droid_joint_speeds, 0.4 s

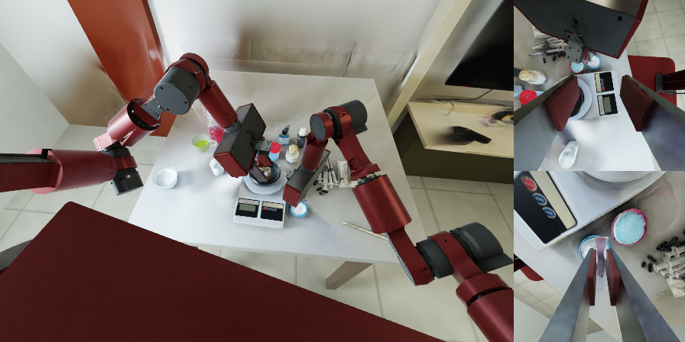R joints 156 -111 -127 -49 28 111 -29, 481 19 70, 0 0 -100, 96 -28 0, 10. L joints -128 -80 143 -122 -52 100 6, 443 125 205, 2 -50 -87, -100 -6 1, 45. Torso joints 568. Base. Head 20 54. Camera 93 23 711, 55 19 -81, 34 -94 1

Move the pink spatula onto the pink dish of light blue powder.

[0.19, -0.11, 0.00, 0.62, 0.03, -0.36, -0.16, 1.00, 0.00, 0.00, 0.00, 0.00, 0.00, 0.00, 0.00, 0.52, 0.000, 0.000, 0.000, 0.000, 0.00, 0.00]
